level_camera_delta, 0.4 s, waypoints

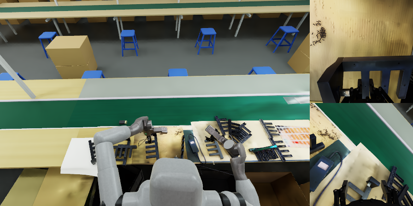R 401 1034 593, -18 65 74, 69 -45 57, 70. L -54 1131 583, 10 100 1, 9 0 -100, 14. Camera 1217, -1 75 66, 100 2 0

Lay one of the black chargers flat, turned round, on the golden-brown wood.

R522508526499447437500 L509487489500560501486
